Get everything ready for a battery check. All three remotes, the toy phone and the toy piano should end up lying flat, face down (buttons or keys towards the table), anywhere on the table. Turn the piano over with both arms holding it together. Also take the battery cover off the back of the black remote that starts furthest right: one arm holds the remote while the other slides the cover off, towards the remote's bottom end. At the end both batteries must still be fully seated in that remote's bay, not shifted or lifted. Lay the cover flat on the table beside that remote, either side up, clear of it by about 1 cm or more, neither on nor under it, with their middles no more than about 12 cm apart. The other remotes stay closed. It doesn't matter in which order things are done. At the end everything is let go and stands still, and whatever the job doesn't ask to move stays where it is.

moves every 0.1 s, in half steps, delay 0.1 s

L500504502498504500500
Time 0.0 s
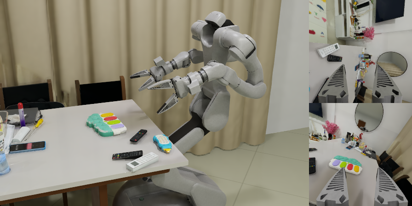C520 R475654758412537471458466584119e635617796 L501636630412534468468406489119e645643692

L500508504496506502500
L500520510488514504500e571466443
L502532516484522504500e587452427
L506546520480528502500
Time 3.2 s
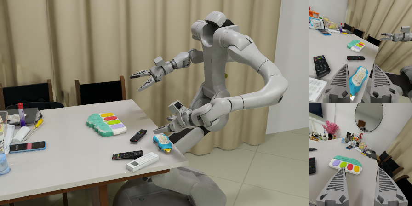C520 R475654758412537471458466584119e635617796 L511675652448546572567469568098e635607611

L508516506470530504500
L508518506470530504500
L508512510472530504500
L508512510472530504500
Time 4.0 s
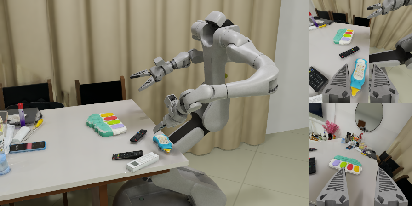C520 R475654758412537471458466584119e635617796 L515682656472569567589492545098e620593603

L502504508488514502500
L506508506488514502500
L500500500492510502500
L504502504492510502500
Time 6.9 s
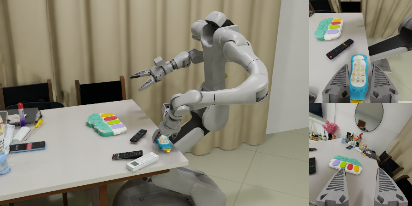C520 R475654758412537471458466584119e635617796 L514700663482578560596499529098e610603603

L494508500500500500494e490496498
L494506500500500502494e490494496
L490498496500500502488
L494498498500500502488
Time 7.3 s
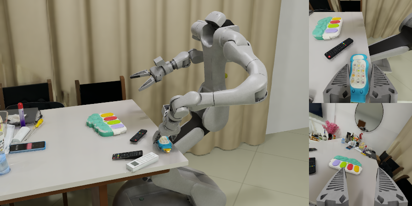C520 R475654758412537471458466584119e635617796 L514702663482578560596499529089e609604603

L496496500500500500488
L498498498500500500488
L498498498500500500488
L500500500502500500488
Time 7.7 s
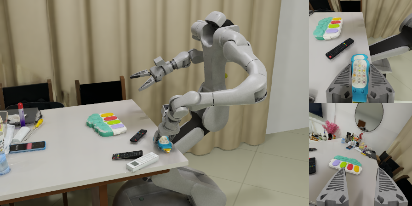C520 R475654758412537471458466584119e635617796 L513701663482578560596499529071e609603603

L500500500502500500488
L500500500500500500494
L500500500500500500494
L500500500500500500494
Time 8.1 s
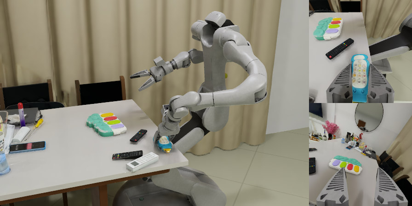C520 R475654758412537471458466584119e635617796 L513701663482578561596499529069e609603603

L500500500500500500504
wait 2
R500500496500498502500 L500488500
R500500492502496504500 L500478500
R502504486504490508500 L494456504504496500500
R504504480506486510500 L492442512508492498500
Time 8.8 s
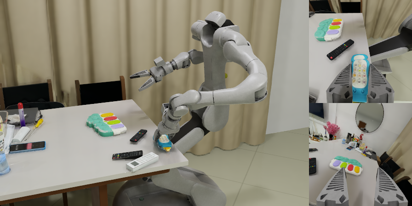C520 R475654756412535469457465583119e635617797 L513698664482577561596499529069e609602603

R506508470508482514500 L480454526516482494500
R505508464510478518500 L471472536524476492500
R505510464512478520500 L465482543528472492500
R505508464512476520500e482514526 L463484541528470492500
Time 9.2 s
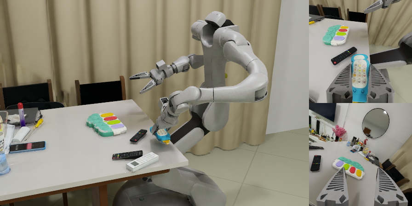C520 R476656751413528459451455575119e634617802 L509690669477570568591491540069e610603603

R503506466512476522500 L465486543528472490500
R505506466512476522500 L465486543528472490500
R504508468512478522500 L463486543528472492500
R504508468512478524500 L465488543528472492500
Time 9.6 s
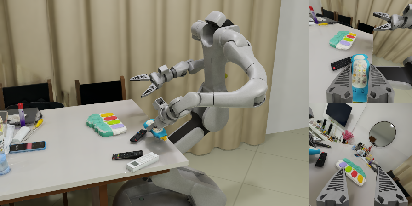C520 R477657744417520448447442562119e629621808 L502687677467558575580476554069e611611606

R504508470514478524477 L467488541530474490500
R504508472514478524477 L467488541532474488500
R504508474514480524489 L463486537532476488500
R502508476512480524500 L465486537532478488500
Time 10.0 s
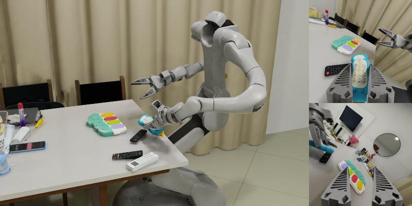C520 R478660738423513437449429548094e622625813 L495685685457545578567458561069e613620610

R502508478512480524500 L463484535534478489500
R502508480514480524500 L463484535534478487500
R504510482514482526500 L464486533534480487500
R504510482514482526500 L464484531534482487500
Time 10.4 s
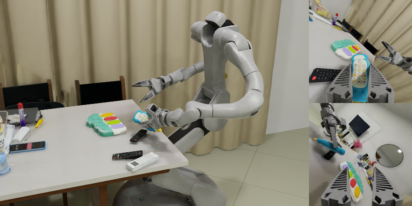C520 R480662734431508428456417534094e614630818 L488682693449531580554439558069e613629617

R504512484514482526500 L464484529536482487500
R502510486514482526500 L464484529536482487500
R502512488514484526500 L464486529536482487500
R502512490514484526500 L464486529536484487500
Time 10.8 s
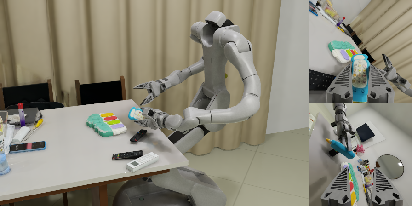C520 R481665731439504421468407520094e606634820 L481679699441516579541422547069e612638624

R502512492512484526500 L464486527536484487500
R502512492512484526500 L464484527536484485500
R502514494514486526500 L466484527538486485500
R502514496514486528500 L466486527538486487500
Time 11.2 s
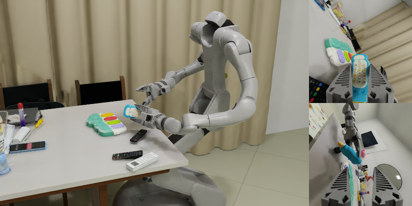C520 R482669729447502415483402508094e599637822 L474677704434503575529409529069e611645633

R502514498512486526500 L468488524536486487500
R500512498512488522500 L472488524532488490500
R502508498508492516500 L478490516522490494500
R502506500506494514500 L482492512518492494500
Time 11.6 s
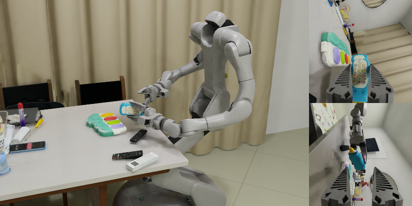C520 R483672728454502411500400498094e593639823 L469675709427492568520403510069e609650642

R500508500504496512500 L484492510518494494500
R500508498504496510500 L486494508516494496500
R500506498504496508500 L488494508512496496500
R500504500504496506500 L490494506510496496500
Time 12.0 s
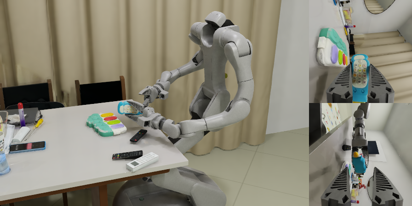C520 R483673728457502410507400495094e591639824 L466674711424488564516401501069e609652647

L492496504508496498500
R500504500502498504500 L494498504508496498500
R500504500502498506500 L492496504510496498500
R500504498502498506500 L490494504510496498500
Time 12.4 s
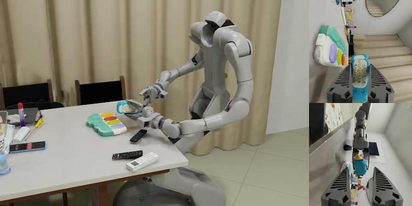C520 R483674729459502409511401493094e590639825 L465673712423486562514401495069e608653650

L494498502
hold
hold
hold
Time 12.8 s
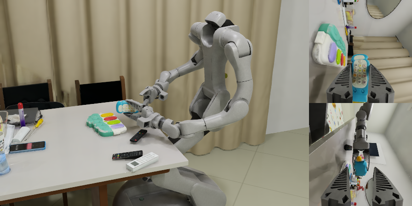C520 R483674728460502409513401492094e589639824 L464673713422485561514401492069e608654651

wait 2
R496502492
R492502484
R484504470
R479502464
R482500472
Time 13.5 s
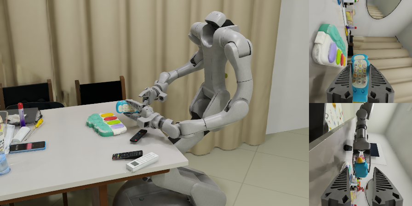C520 R482675724460502408513401492094e587641823 L464673713422484560514401492069e608654651

R484498476
R486498478
R488498480
R492498486
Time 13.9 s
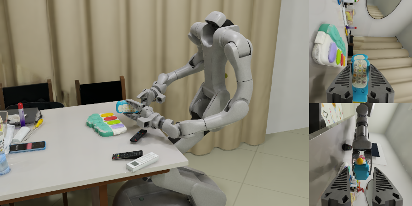C520 R479675719460502408513401492094e585643820 L464673713422484560514401492069e608654651

R492498488
R492498490
R494498490
R494500490
